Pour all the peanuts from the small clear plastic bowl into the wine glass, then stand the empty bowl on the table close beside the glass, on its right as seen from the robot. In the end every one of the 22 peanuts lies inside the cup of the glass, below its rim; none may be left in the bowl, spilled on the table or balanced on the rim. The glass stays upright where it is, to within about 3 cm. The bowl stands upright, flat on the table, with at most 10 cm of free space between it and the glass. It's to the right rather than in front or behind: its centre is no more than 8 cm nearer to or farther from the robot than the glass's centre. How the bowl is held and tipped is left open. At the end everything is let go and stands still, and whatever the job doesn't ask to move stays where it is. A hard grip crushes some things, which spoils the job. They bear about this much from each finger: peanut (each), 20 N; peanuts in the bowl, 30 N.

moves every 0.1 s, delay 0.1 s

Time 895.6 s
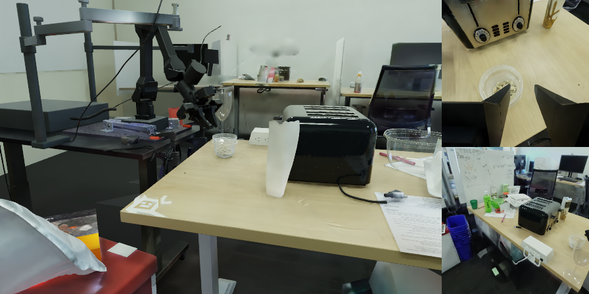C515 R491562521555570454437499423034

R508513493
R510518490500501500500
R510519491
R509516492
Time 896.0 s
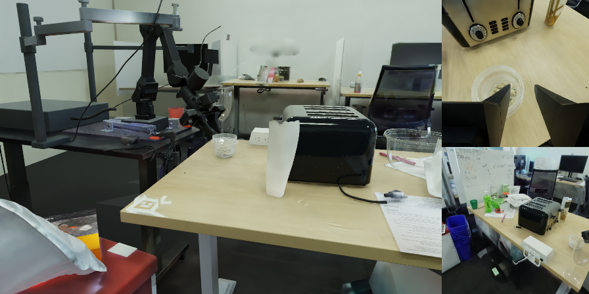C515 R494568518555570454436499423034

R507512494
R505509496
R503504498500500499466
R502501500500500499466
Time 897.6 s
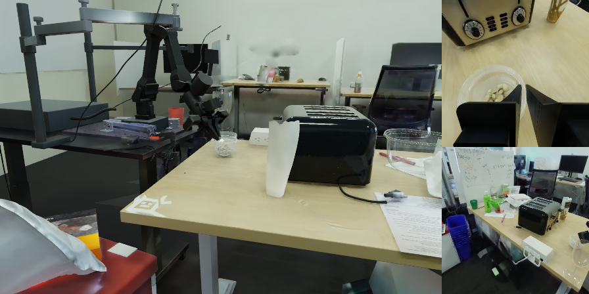C515 R496570517555570454437499423004

R503466509491482511496
R504463511487475516496
R506462514485469518496
R506461517485467518496
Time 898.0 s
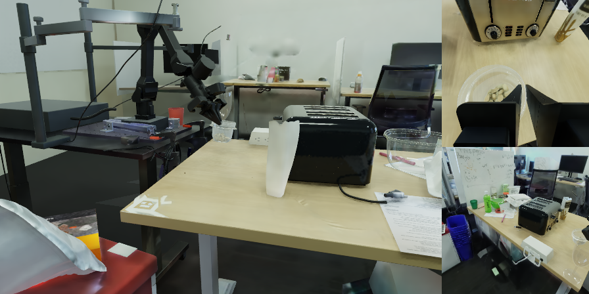C515 R498557520554574460461480410004

R506461520485466517496
R506462521486465516496
R508463523486465515496
R508463525486464514496
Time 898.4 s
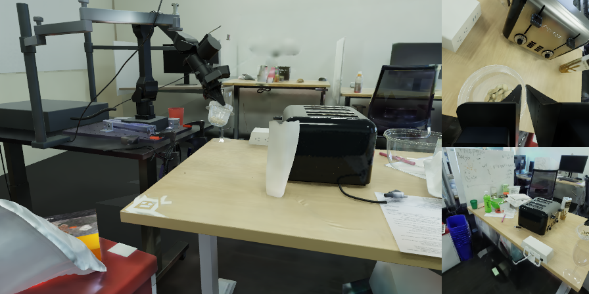C515 R500542527552580471513458410004

R508464529487465512496
R508465531488465511496
R510466534488465509496
R510468536489465508496
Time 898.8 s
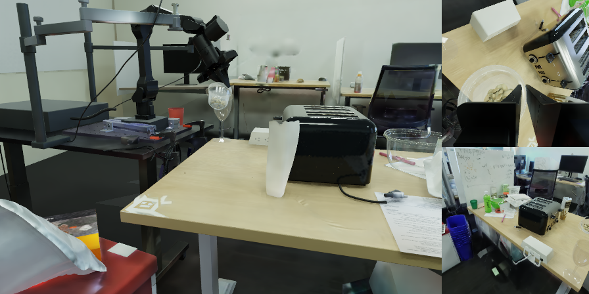C515 R503528539550584482560451437004

R511473541490465507496
R513476544491465506496
R514483547492468504496
R514488548493470502496
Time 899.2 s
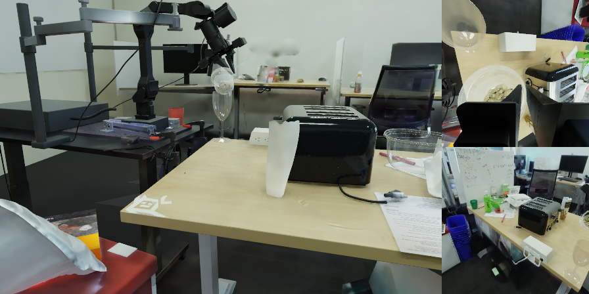C515 R508517555548588495585452479004

R512495542496477501496
R510498535497482501496
R507500523498489501496
R505500514499494500496
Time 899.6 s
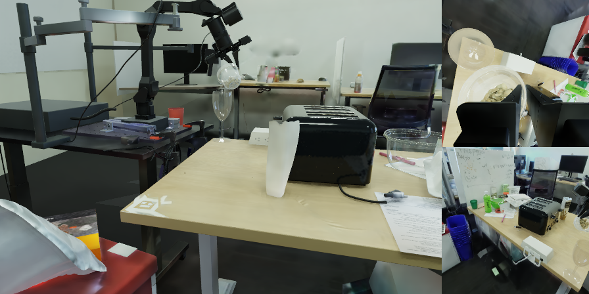C515 R513515571546589505588454509004

R502500506
R500500502
hold
hold
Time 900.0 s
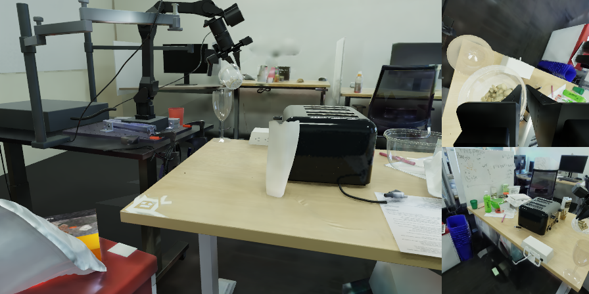C515 R514516573546589506588454513004

hold
hold
hold
hold
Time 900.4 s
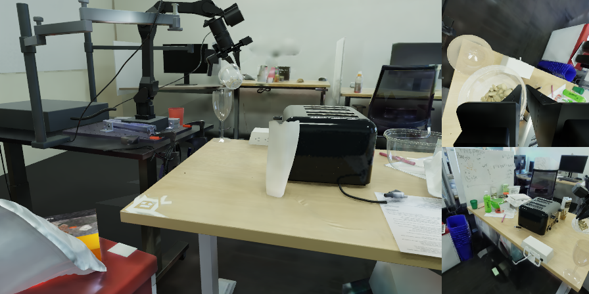C515 R514515573546589506588454513004

R500500502498498499496
R500500503496497498496
R500501506492493495496
R499502509488490493496
